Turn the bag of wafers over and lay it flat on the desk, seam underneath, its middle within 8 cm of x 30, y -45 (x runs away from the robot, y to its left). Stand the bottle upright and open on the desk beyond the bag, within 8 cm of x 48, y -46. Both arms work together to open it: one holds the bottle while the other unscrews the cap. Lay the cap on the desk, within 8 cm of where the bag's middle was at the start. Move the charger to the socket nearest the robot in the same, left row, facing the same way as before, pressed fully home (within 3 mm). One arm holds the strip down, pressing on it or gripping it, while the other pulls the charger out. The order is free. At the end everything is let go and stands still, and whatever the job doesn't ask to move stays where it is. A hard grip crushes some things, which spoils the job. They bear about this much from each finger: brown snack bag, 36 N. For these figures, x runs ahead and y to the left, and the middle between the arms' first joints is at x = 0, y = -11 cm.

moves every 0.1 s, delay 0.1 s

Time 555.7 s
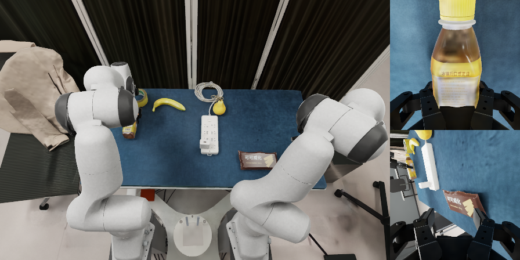C560 R618747373416554504552584483060e595632327 L416770416500594467600499497053e433637343

R498487507497506492500 L531461493508506492490
R497487507497507491500 L537465494509507491490
R495486506497507491500 L544470496511508490490
R494486504497508492500 L547473497512508489490
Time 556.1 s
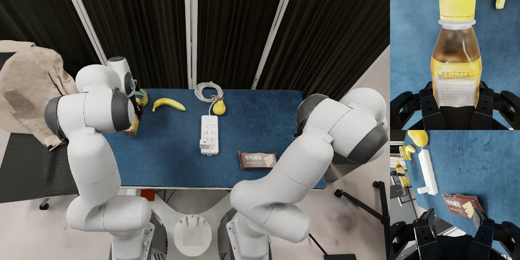C560 R619745375419558506555580478060e593630326 L423759414505596473599492490053e433629334

R494486503497508492500 L549475498513509489490
R494489501498506493500 L538481498510506492490
R494490501498506493500 L538481499510507492490
R494490502497507493500 L540480500511507491490
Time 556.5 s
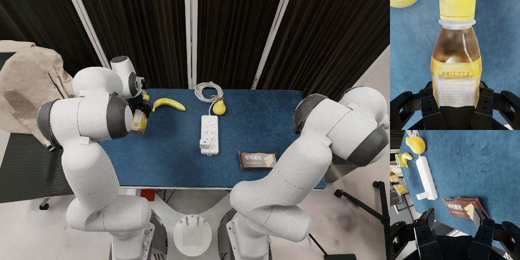C560 R619741378422562509558576472060e590627322 L436753413512598483597484479053e435623326

R494490502497507492500 L545477501512508490490
R494491501498506493500 L537481500510506492490
R494489501498506493500 L538479499510506492490
R494489501497507493500 L540478500511507491490
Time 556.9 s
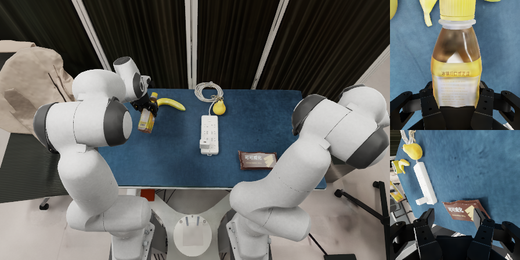C560 R619740379426566511560573466060e588624320 L447748413520598490593478470053e436620320

R495488501497507492500 L545476501512508490490
R495490500498506493500 L537479501510506492490
R494490499498505493500 L539478500510506492490
R495490499497506492500 L541477500511507492490
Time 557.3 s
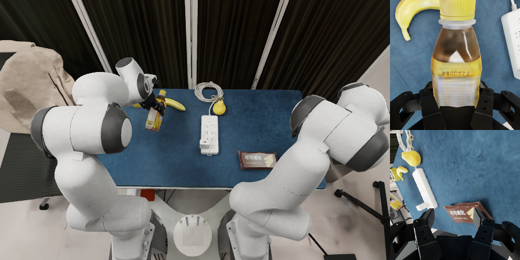C560 R619738381429569513560570461060e586623318 L457744413527596496589474462053e437618316

R495490499496506492500 L547475501513508490490
R495491497497505493500 L538479501510506493490
R495490497497504492500 L540479500511506492490
R496490496496504492500 L542479500511507491490
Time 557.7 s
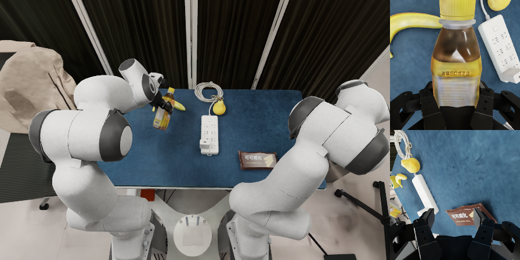C560 R619735384433572515560566455060e583621315 L469738412535594503582471451053e439616311

R496489496496505491500 L547477501513508490490
R496491495496504492500 L537481500510506493490
R496490495496504492500 L539481500510506493490
R496490495496504491500 L542481500511506491490
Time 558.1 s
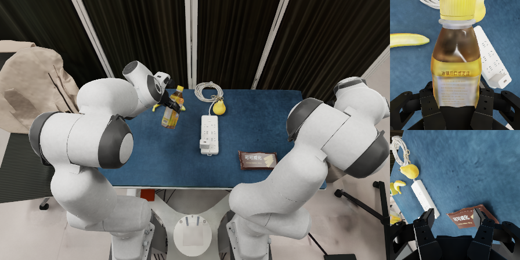C560 R619733386436575516560562450060e581619313 L480734412543590508575469442053e440616308

R496490495496505491500 L548480501512508490490
R496492494497503492500 L537485501509505493490
R495491495497503492500 L540486500510506493490
R496491495496504491500 L543486501511506491490
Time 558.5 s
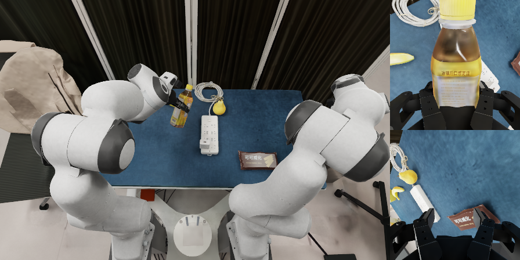C560 R619731387441579517561558445060e579618310 L491731411551585512568469433053e442615306

R496490497495505491500 L549486501512508490490
R495489498495505490500 L553488500512509489490
R495488498496505490500 L555490500512509489490
R495488498496505490500 L556492502513509489490
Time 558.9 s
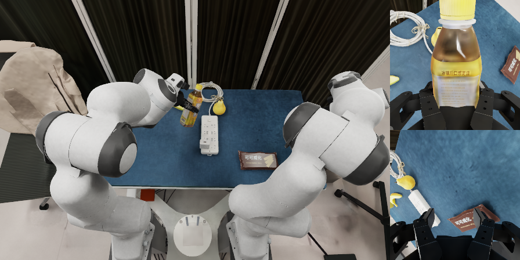C560 R619729389446583517560551439060e577616307 L504728410561577516557471423053e443615306

R495488498496506490500 L556495505512508489490
R495488498496506491500 L557498507512508489490
R495488498496506491500 L559500510512509489490
R496488499496505490500 L561500512512509489490
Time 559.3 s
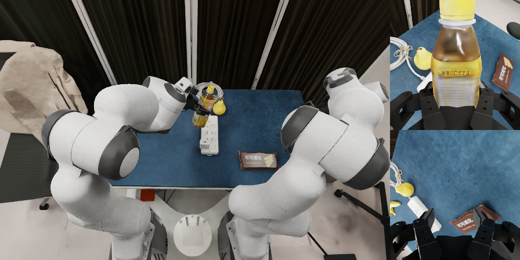C560 R619726391452586516558545433060e575615305 L518726407571568519546476414053e445616307

R496489499496505490500 L562500513511509489490
R496489499496505490500 L562500513511508489490
R496489499496506490500 L563501513510508488490
R496488499496506490500 L563501512510509488490
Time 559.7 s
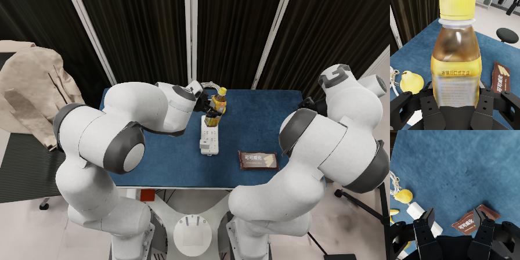C560 R619723393458590515557538427060e574615302 L532726407578559519535483408053e448618313

R496488499497506490500 L563502511510509488490
R496488499497506490500 L563506511509508488490
R496488499497506490500 L563509511508508488490
R496488499497505491500 L562512511507507489490
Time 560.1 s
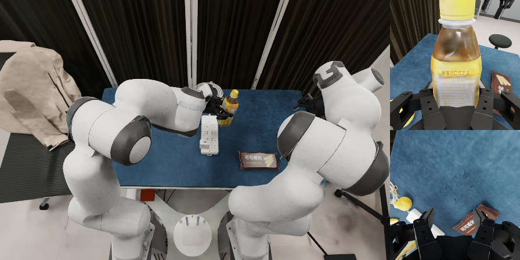C560 R619721395465593514553532422060e572614301 L547727406585550516524491403053e452622320

R497488500497505491500 L561518512506506490490
R497488500497505491500 L559522513505505491490
R498488501497505490500 L559526512505504491490
R499490500498504491500 L547520512503502492490
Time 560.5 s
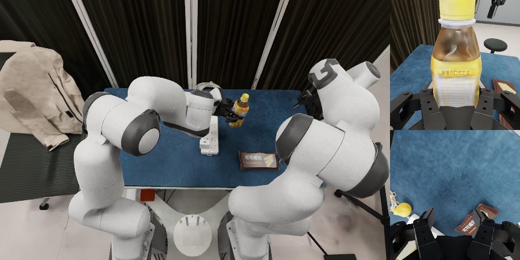C560 R619719396470595512550526417060e571614299 L560732407589544513517496401053e456628328

R499489501498504491500 L546523512503502493490
R500488501498504491500 L547524512502502493490
R500486502497505491500 L550527512503502493490
R500483505497506490500 L545534511502502493490
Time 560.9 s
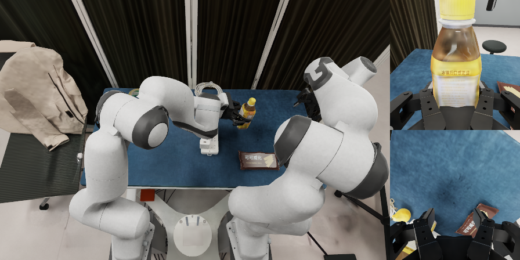C560 R619717397475596510547521414060e570613298 L568738407591540512514499401053e460634335

R500481507496507489500 L538540510501501494490
R486485509496506489500 L527536510500500495490
R471490510497505490500 L519529511500499496490
R459494510498504491500 L515520511500498497490
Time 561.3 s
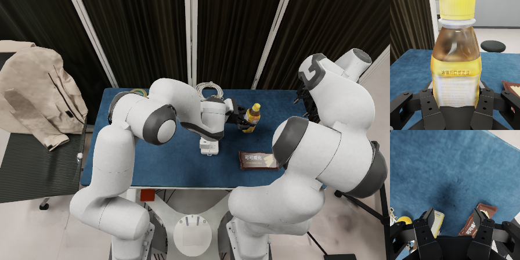C560 R616714400483598506541513409060e569613298 L575749407592538510511500401053e464643341

R454497509498504491500 L514514510500498497490
R453499506499504491500 L514510508500498497490
R454499504499504491500 L514511507500499497490
R455499504499503492500 L514512506500499497490
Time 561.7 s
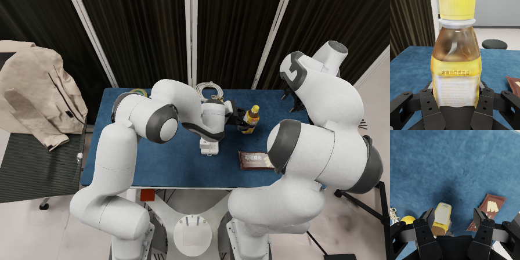C560 R601714405488599503536507407060e566613298 L575752408592538511511501401053e465646344

R455499504499503492500 L514514506499499497490
R459498504500503492500 L514514506499499497490
R471498501501502492500 L514512506499499497490
R476498500501502493500 L514509506500499497490
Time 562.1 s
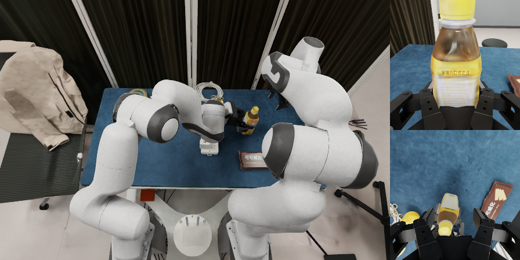C560 R589715408491600500533503406060e564613298 L575755408592538511511500401053e465647344

R481498499501501493500 L514506506500499497490
R483498499501501494500 L514504506500499497490
R485498499502501494500 L513503506500499497490
R487498499502500494500 L513504506500499497490
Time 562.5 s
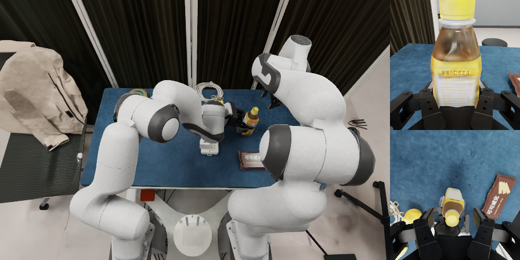C560 R582715409494600499530501405060e563613299 L575756408592537511511500401053e466648345

R490498499502500494500 L512504505
R492498499502500494500 L508505503
R492498499502500494500 L504503502
R492498499502500495500 L501501501
